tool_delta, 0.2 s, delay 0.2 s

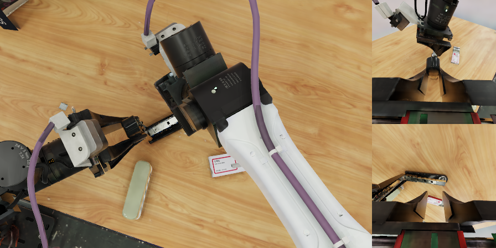R 22 678 142, -17 95 27, 82 -1 57, 40. L -83 638 101, 88 15 46, 46 0 -89, 28. Camera 759, 0 99 17, 100 0 0

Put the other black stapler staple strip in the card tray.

R515501506493502512499 L500500500500500500488
